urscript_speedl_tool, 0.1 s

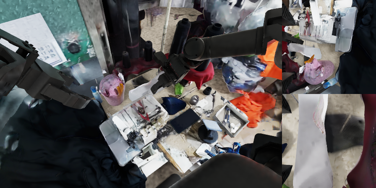R 103 630 446, -23 97 13, 83 12 55, 91. L -175 331 225, 32 90 31, -70 0 72, 88. Camera 699, 0 83 55, 100 0 0

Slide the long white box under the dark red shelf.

speedl(in_tool([-0.010, 0.007, 0.051, 0.01, 0.02, 0.02]), a=5) # right
rq_move(8) # right
speedl(in_tool([0.000, 0.000, 0.000, 0.00, 0.00, 0.00]), a=5) # left
rq_move(16) # left
